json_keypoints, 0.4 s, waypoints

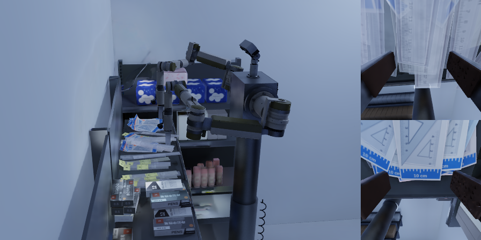R 466 -305 72, 1 -1 -100, 0 -100 1, 83. L 440 -19 23, 1 -1 -100, -9 -100 1, 73. Camera 566 1774 793, -10 -93 -34, -99 11 0
{"right": {"points": [464.1, -303.2, 192.4, 465.7, -253.1, 71.8, 466.2, -356.4, 73.1]}, "left": {"points": [438.8, -18.6, 142.5, 435.7, -65.5, 22.8, 444.4, 26.9, 22.3]}}

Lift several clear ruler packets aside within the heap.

{"right": {"points": [464.2, -303.2, 192.5, 465.8, -252.8, 71.8, 466.2, -356.8, 73.2]}, "left": {"points": [451.2, -19.9, 141.6, 447.7, -66.3, 21.6, 456.9, 26.2, 21.6]}}
